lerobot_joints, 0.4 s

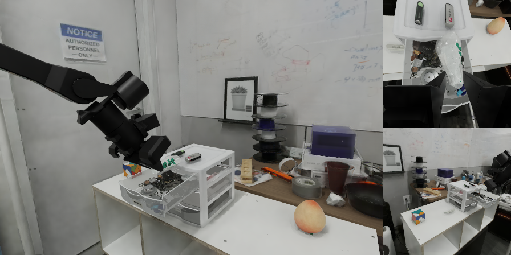R joints -11 103 76 -27 1 -10, 457 -95 199, 57 -14 -81, -7 -99 12, 24. Camera 149 -480 390, 75 64 -19, 64 -77 -4
{"j1.pos": -11.2, "j2.pos": 102.9, "j3.pos": 76.4, "j4.pos": -27.3, "j5.pos": 1.5, "j6.pos": -9.9, "grip.pos": 28}

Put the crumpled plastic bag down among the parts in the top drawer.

{"j1.pos": -10.2, "j2.pos": 101.7, "j3.pos": 74.4, "j4.pos": -26.5, "j5.pos": 1.9, "j6.pos": -9.4, "grip.pos": 22}
